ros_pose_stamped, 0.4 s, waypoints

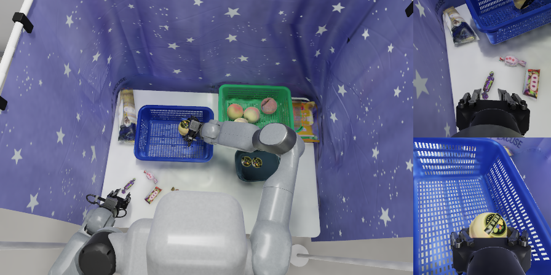R 572 76 35, 35 46 -82, 94 -24 26, 79. L 239 320 64, 55 -2 -83, -30 -94 -17, 42. Camera 29 -48 1416, 34 1 -94, 5 -100 1
right_pose: {position: {x: 0.5722, y: 0.0756, z: 0.0347}, orientation: {x: -0.729, y: -0.614, z: -0.295, w: 0.069}}
right_gripper: {position: 0.0788}
left_pose: {position: {x: 0.2391, y: 0.3202, z: 0.0643}, orientation: {x: -0.942, y: 0.171, z: -0.286, w: 0.041}}
left_gripper: {position: 0.0424}

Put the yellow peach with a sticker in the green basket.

right_pose: {position: {x: 0.5712, y: 0.0743, z: 0.0535}, orientation: {x: -0.731, y: -0.613, z: -0.291, w: 0.069}}
right_gripper: {position: 0.0623}
left_pose: {position: {x: 0.2393, y: 0.3205, z: 0.0645}, orientation: {x: -0.942, y: 0.172, z: -0.287, w: 0.041}}
left_gripper: {position: 0.0419}
